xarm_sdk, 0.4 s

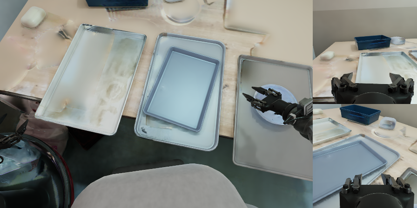R 413 -464 206, 77 30 -56, 43 -90 10, 49. L 415 452 219, 90 -36 -26, -38 -92 -3, 89. Camera 101 -40 926, 39 -5 -92, -13 -99 0
right.set_servo_cartesian([412.6, -464.0, 205.6, 169.6, -55.3, 33.9])
right.set_gripper_position(469)
left.set_servo_cartesian([415.2, 452.3, 219.1, -173.5, -75.0, -28.8])
left.set_gripper_position(850)

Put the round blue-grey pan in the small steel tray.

right.set_servo_cartesian([356.4, -521.8, 147.4, 146.6, -46.3, 61.4])
right.set_gripper_position(282)
